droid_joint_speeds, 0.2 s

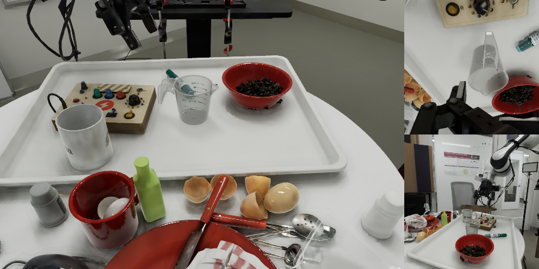R joints -75 47 54 -124 -21 146 -88, 539 -103 176, 8 42 -90, -98 22 1, 82. Camera 1119 11 426, -76 -1 -65, -1 100 0

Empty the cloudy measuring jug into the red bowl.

[0.01, 0.01, 0.00, 0.01, 0.00, 0.00, 0.00, 0.00]
